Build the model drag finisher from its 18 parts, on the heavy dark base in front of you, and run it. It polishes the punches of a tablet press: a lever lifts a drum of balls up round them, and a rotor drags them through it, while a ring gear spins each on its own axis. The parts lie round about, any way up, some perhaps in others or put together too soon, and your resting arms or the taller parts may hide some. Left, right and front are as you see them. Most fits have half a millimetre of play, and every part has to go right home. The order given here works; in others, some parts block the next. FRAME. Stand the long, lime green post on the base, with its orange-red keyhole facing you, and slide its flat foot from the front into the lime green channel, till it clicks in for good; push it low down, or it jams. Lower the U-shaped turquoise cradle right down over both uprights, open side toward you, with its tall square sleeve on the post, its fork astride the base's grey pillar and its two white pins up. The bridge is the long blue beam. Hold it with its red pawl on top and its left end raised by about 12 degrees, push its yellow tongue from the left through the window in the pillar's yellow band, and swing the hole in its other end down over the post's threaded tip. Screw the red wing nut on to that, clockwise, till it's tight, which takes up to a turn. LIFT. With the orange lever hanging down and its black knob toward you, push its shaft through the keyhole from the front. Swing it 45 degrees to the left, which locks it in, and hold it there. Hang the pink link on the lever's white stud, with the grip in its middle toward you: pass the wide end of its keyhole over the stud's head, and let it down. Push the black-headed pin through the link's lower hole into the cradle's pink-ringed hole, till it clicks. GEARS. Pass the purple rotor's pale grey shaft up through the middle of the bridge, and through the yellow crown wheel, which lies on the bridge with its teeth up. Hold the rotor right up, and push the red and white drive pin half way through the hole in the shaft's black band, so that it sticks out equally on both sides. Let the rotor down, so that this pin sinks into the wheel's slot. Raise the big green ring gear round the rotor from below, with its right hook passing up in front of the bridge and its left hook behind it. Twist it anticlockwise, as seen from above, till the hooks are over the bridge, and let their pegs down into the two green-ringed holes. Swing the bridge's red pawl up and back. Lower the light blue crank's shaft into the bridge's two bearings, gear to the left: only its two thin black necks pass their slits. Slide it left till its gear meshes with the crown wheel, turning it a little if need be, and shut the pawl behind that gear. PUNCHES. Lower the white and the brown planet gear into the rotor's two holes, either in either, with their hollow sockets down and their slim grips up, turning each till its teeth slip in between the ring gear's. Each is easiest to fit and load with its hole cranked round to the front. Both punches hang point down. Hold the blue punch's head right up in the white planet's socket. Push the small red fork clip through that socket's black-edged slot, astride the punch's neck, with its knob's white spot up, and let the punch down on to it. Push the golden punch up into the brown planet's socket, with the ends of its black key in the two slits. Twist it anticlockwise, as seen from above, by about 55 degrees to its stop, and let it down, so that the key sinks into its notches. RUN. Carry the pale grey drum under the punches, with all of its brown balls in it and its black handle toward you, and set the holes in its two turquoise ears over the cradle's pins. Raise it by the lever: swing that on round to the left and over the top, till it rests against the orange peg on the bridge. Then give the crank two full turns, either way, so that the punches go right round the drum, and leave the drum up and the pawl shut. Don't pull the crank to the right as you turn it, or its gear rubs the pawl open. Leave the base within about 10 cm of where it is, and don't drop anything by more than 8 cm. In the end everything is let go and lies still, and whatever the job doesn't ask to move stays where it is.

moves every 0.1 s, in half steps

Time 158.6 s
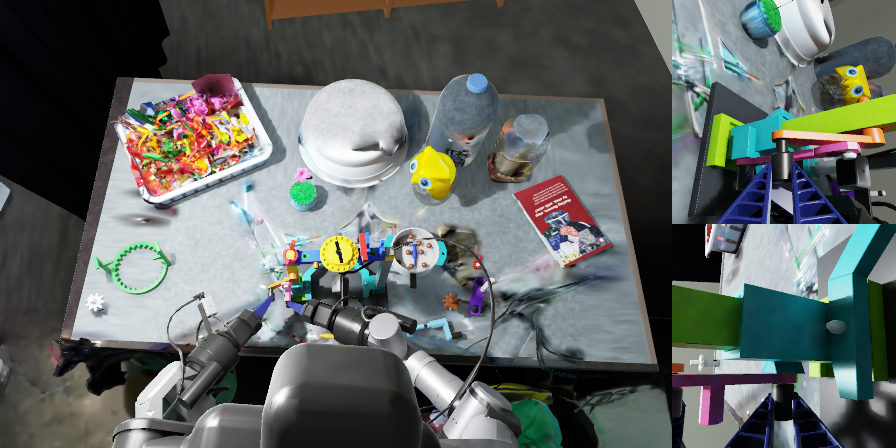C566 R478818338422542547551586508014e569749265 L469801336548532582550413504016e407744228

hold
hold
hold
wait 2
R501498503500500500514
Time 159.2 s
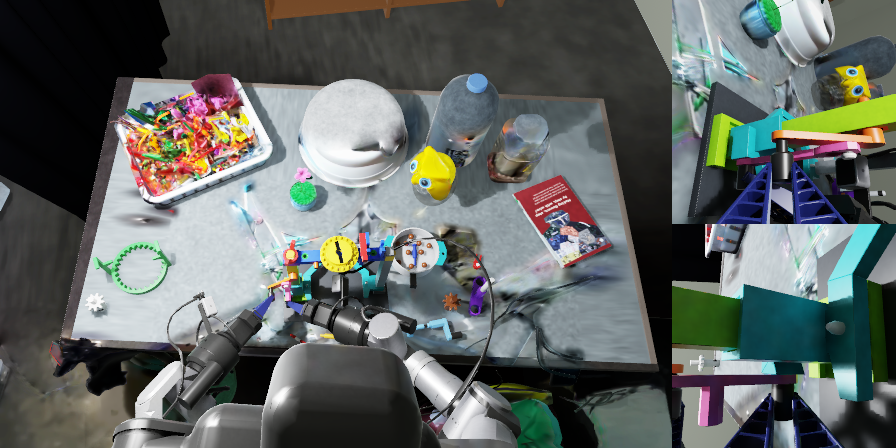C566 R478818338422542547551586508015e569749265 L469801336548532582550413504016e407744228

R502498501500500500514
R502500501500500500511
R498502496
R499502494
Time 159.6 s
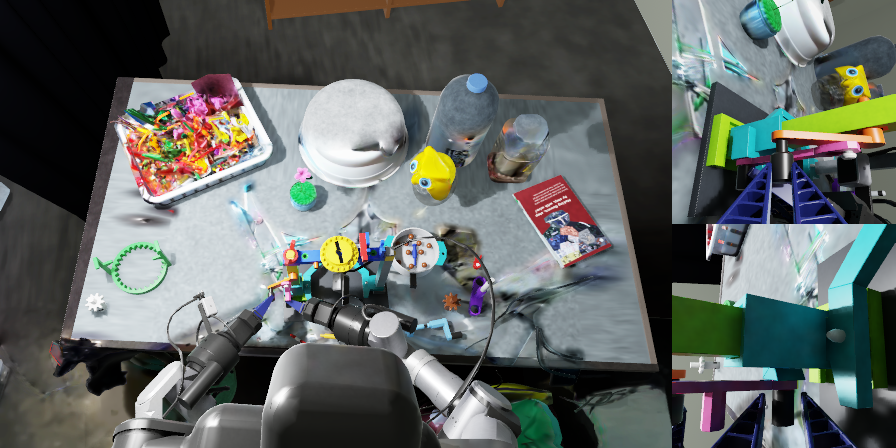C566 R478818338422542547551586508027e569749265 L469801336548532582550413504016e407744228

R499502494
hold
hold
hold
R525490488501500498500 L511508502
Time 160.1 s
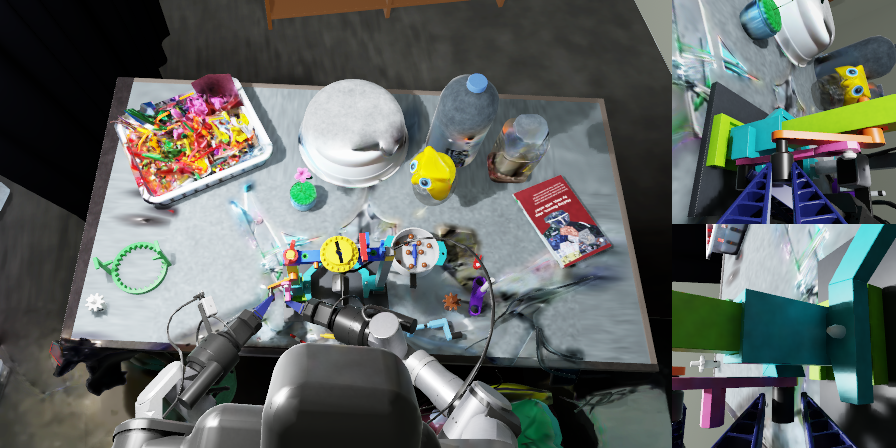C566 R479817338422542547551586508027e571749265 L470801336548532582550413504016e407745229

R550478476502502497500 L521514505499502502490
R537484482 L517510504
R533490484508504496500 L512506504
R557494488514510490500 L517508504
